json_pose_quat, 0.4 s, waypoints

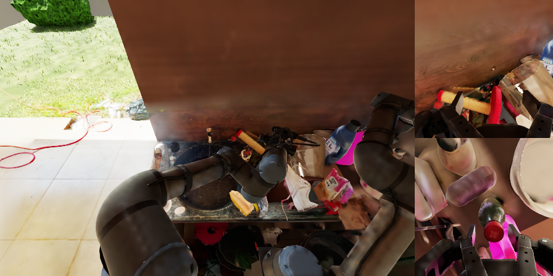R 546 -947 190, 4 0 -100, -86 50 -4, 53. L 446 -311 338, 79 -41 -46, -47 -88 -3, 88. Camera -42 -2 911, 66 1 -75, 0 -100 -1
{"right": {"position": [0.546, -0.947, 0.190], "rotation": [0.018, -0.498, 0.867, -0.011], "gripper": 0.053}, "left": {"position": [0.446, -0.311, 0.338], "rotation": [0.113, 0.826, -0.215, 0.509], "gripper": 0.088}}

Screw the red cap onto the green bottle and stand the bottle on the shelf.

{"right": {"position": [0.537, -0.952, 0.235], "rotation": [0.021, -0.498, 0.866, -0.034], "gripper": 0.052}}
